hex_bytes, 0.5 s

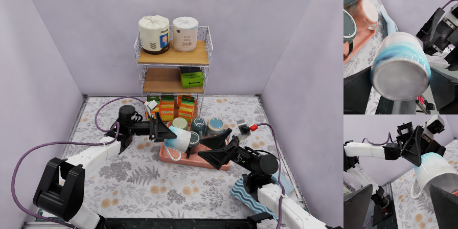R 108 563 321, -87 -30 39, 18 54 82, 90. L -2 628 404, 98 14 12, 18 -90 -41, 86. Camera 862, 0 77 64, 100 0 0

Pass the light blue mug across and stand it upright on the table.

76A81A8EA7FF7F37FA01482484F7FE69C8D977C836
